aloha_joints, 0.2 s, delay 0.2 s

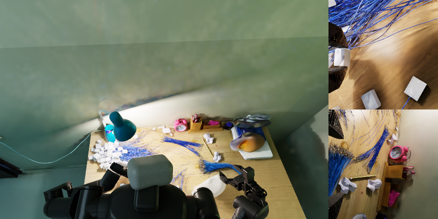R joints 32 -9 -59 -139 -2 44 78, 271 -437 221, 74 34 -58, 40 -92 -2, 92. L joints -9 55 -59 -135 -73 44 -86, 286 208 50, 23 9 -97, -87 46 -17, 32. Camera -106 -42 1388, 56 -1 -83, 1 -100 3
[-0.160, 0.961, -1.021, -2.356, -1.271, 0.764, -1.506, 0.35, 0.552, -0.150, -1.027, -2.417, -0.042, 0.761, 1.367, 1.00]

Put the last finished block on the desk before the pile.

[-0.155, 1.166, -1.031, -2.434, -1.145, 0.500, -1.318, 0.00, 0.552, -0.150, -1.027, -2.417, -0.042, 0.761, 1.367, 1.00]
